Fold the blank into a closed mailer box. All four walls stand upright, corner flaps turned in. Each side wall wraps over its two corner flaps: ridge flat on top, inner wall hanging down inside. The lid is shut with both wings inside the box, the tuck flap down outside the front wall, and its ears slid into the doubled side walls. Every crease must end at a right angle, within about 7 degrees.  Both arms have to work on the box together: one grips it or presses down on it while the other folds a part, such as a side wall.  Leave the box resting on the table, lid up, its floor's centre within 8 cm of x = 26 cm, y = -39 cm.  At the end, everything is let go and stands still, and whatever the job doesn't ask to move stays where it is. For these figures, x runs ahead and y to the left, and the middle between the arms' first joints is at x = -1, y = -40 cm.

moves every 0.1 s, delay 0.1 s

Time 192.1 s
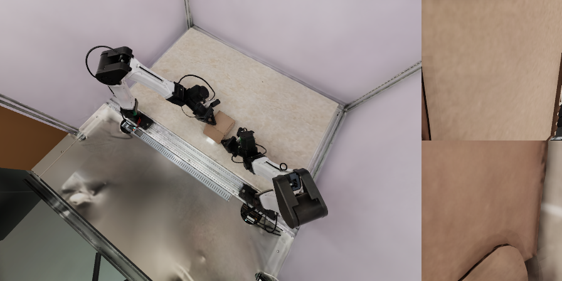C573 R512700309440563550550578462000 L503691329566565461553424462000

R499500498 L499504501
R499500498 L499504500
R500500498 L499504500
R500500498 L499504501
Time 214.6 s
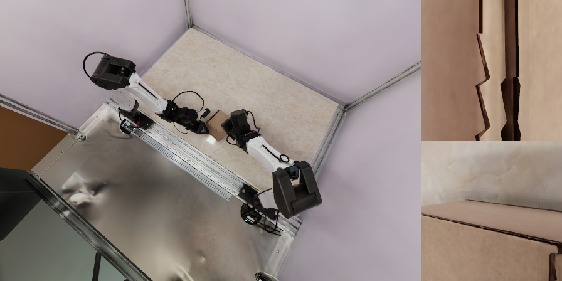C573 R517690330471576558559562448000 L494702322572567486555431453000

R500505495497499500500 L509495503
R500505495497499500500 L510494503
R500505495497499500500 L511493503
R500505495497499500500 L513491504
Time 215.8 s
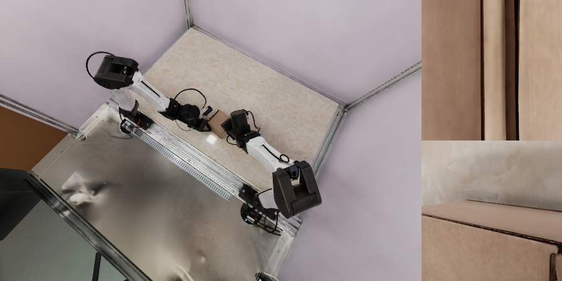C573 R517690330471576558559562448000 L498701325573566485554430453000

R500505495497499500500
R499505495497499500500
R499505495497499500500
R500505495497499500500 L500500501
R500505495497499500500 L501500502
R500505495497499500500 L502500503
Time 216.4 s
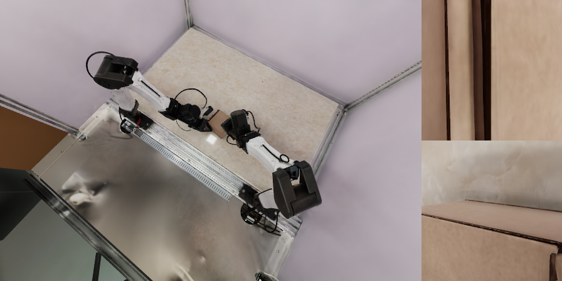C573 R517690330471576558559562448000 L498700324573566485553430453000

R500505495497499500500 L502500503
R499505495497499500500 L502500503
R500505495497499500500 L502500503
R499505495497499500500 L502500503
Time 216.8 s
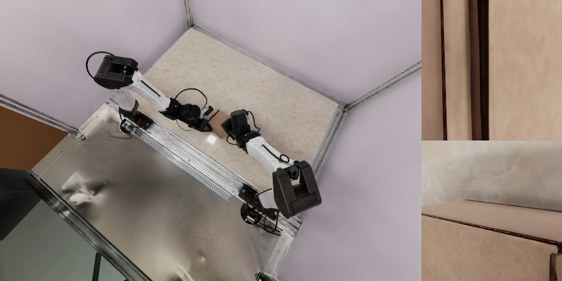C573 R517690330471576558559562448000 L498700324573567484554430452000

R499505495497499500500 L502500503
R500505495497499500500 L502500502
R500505495497499500500 L502499503
R499505495497499500500 L501499503
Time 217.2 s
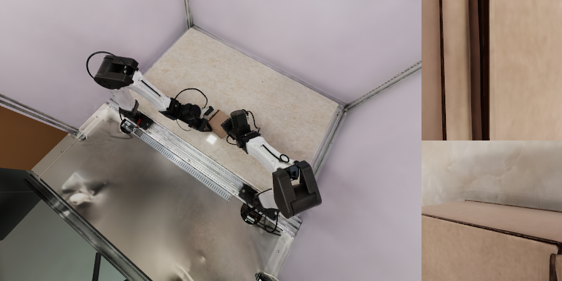C573 R517690330471576558559562448000 L498701324573567484553430452000

R499505495497499500500 L501499503
R499505495497499500500 L501499502
R499505495497499500500 L501499502
R499505495497499500500 L501499502
R500505495497499500500 L501499502
R499505495497499500500 L501499502
R499504495497499500500 L501499502
R499504495497499500500 L501499502
R499504495497499500500 L501499502
R499504496
R499503496
R498503496
R499503496
R499503496 L495498497
R499503496 L489496493
R498503496 L484494489500499500500
R498503496497498501500 L478493485
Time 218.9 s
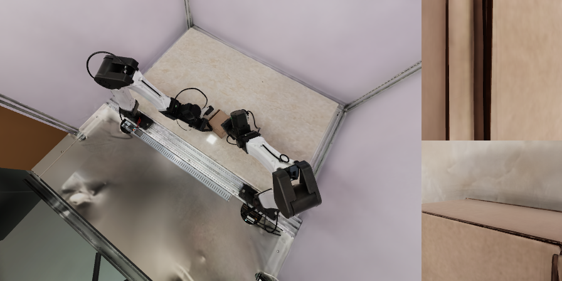C573 R517690330472576559559562448000 L498700325573567485554430452000

R498503496498498501500 L468490495497501500500
R498503496 L460489504494504502500
R498503496497498501500 L462494506493505503500
R498503496497498501500 L461494509492507504500
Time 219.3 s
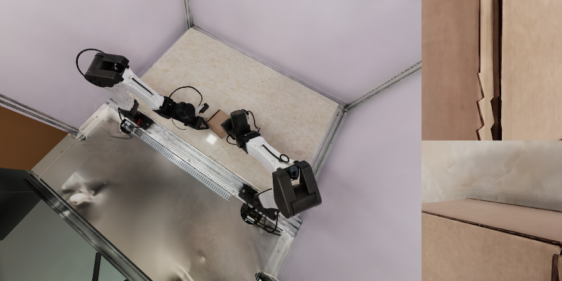C573 R517690330472576559559562448000 L493696328576564489553429454000

R498503496497498501500 L458498508492510505500
R498503496497498501500 L457504502493512507500
R498503496498498501500 L473505503494512506500
R498503496498498501500 L490508503495512506500
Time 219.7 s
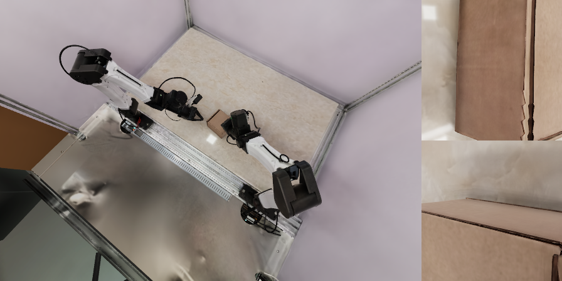C573 R517690330472576559559562448000 L486691337578562488552426457000

R498503496497498501500 L502513506495511507500
R498503496497498501500 L513511507495511506500
R498503496497498501500 L519506503495512504500
R498503496497498501500 L518504499495512503500
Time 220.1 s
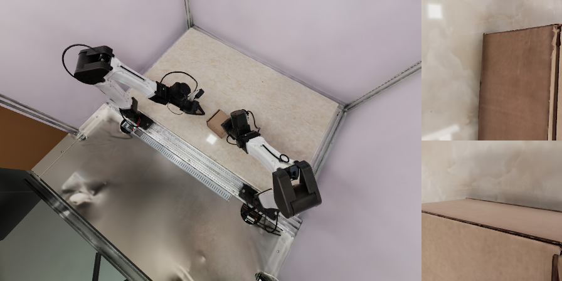C573 R517690330472576559559562448000 L490692346576564488555428458000

R498503496498498501500 L512504494495511503500
R498503496497498501500 L508507483495511504500
R498503496497498501500 L506509476494510504500
R498503496498498501500 L505510473494510504500
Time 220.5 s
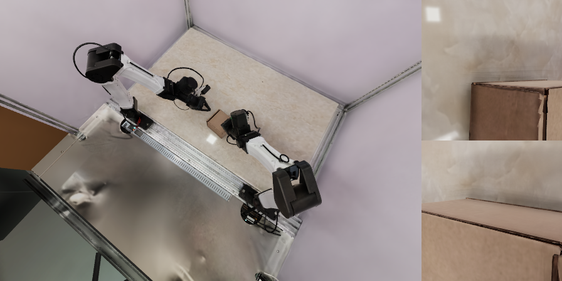C573 R517690330472576559559562448000 L497692351576564487554428456000

R498503496 L503509472494509504500
R498503496497498501500 L501506472494509503500
R498503496497498501500 L501503470494509502500
R498503496497498501500 L501503471494508502500
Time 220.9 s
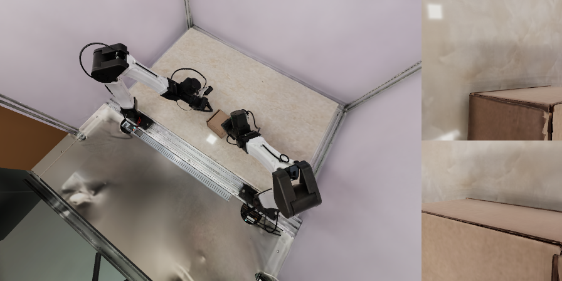C573 R517690330472576559559562448000 L499694350575565486554428456000

R498503496497498501500 L501503471494507502500
R498503496 L501503472494507502500
R498503496498498501500 L501502473495506502500
R498503496498498501500 L500502476495506502500
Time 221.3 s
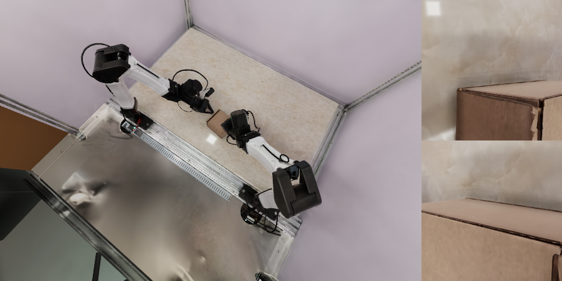C573 R517690330472576559559562448000 L501694348574565485553429455000

R498503496498498501500 L499502478495505502500
R498503496497498501500 L497503479494505503500
R498503496497498501500 L496504479494505503500
R498503496497498501500 L496504479494506503500
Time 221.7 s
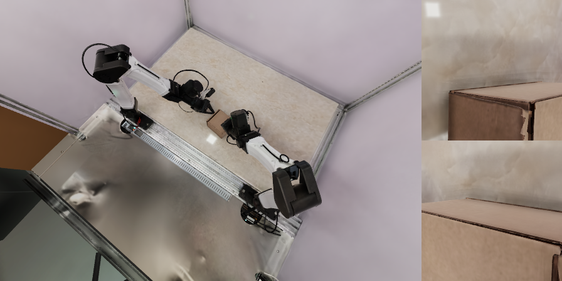C573 R517690330472576559559562448000 L502694347575565485553428455000

R498503496497498501500 L496504479494506503500
R498503496497498501500 L496504480495506503500
R498503496497498501500 L496503485495505502500
R498503496 L497502490497503501500
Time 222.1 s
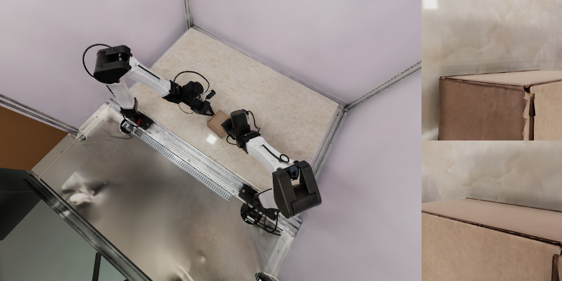C573 R517690330472576559559562448000 L501694344573565482553428455000

R498503496 L498501493497503501500
R498503496497498501500 L498500494498503500500
R498503496 L498500494498503500500
R498503496 L499499495
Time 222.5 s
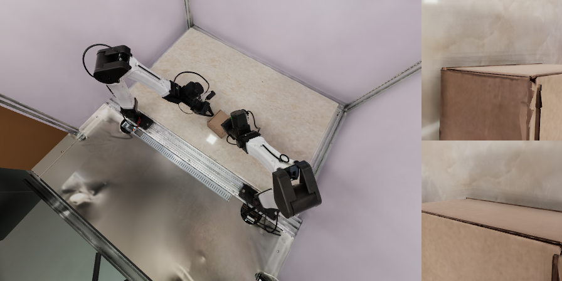C573 R517690330472576559559562448000 L501695344572566481554428456000

R498503496 L500499496
R498503496497498501500 L500499496
R498503496 L500499496
R498503496 L500499497
R498503496 L500499497
R498503496 L496498500
R498503496 L492497504
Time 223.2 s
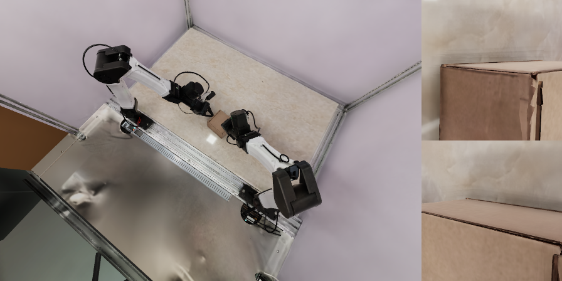C573 R517690330472576559559562448000 L501695343572566480554428456000

R498494496 L488496508
R498485496 L485495511
R498480496 L473490513500502500500
R498475496 L463486515499503500500
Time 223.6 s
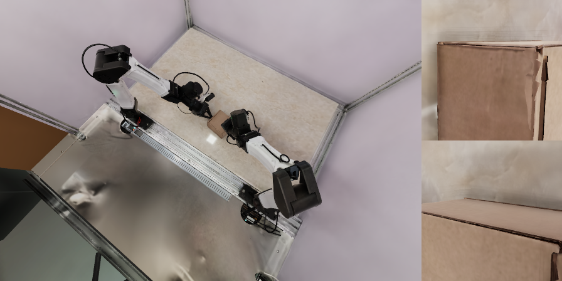C573 R517690329472577557559561447000 L498695340570565472552426457000

R498470498 L453485519499503501500
R497469501503499503500 L461491518
R495470506505499503500 L463500505502501504500
R494470510507499504500 L463507493502501506500
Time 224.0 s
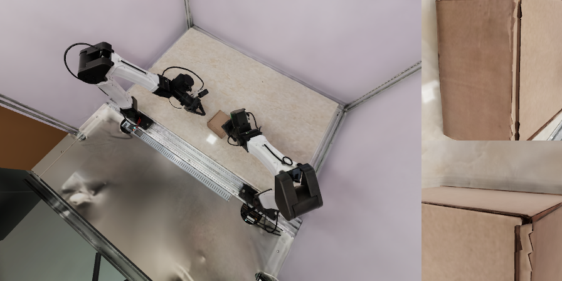C573 R519690325474582551561555443000 L489687341571561463546421459000

R497467498509499507500 L458511487502501507500
R501464485511498510500 L458509485503500507500
R501464485512498510500 L470507492504498505500
R501461482513498513500 L481508502504495505500
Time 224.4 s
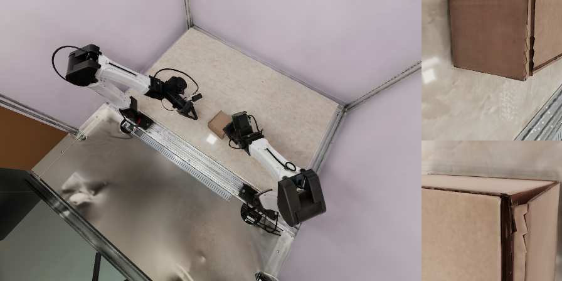C573 R520690320473583549561554442000 L478687334566561456545421458000

R500460484515498514500 L490512512504493505500
R500464489514498513500 L492514515505492506500
R495469490514498514500 L493513515505493505500
R488475493514498514500 L493513515505493505500
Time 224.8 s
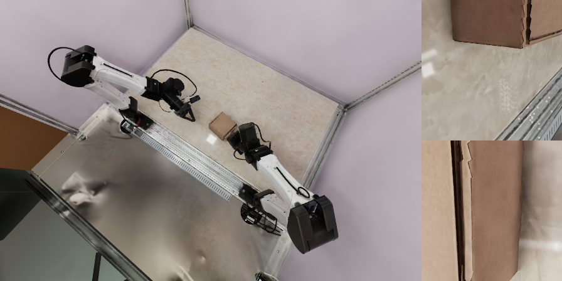C573 R523688309468580551559559445000 L476686332565561455545421458000

R486484489513497514500 L494512515505493504500
R486478499513498513500 L495511514505493504500
R483470507515498514500 L498507513505494502500
R482467511516499514500 L501503512505495501500
